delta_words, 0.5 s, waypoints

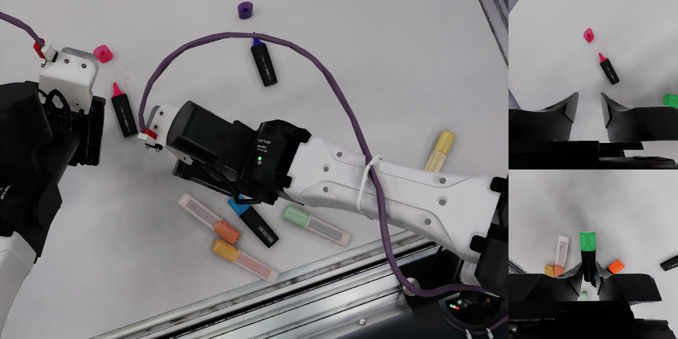R -54 683 90, -45 89 10, 33 6 94, 26. L -267 630 154, -5 74 67, 96 22 -17, 49. Camera 734, 0 99 14, 100 0 0

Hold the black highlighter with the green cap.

R left 6 up 47 away 38 tipnear 18 cw 13 tipleft 17 close 17 L right 9 up 32 away 27 tipaway 19 cw 20 tipleft 8 open 9
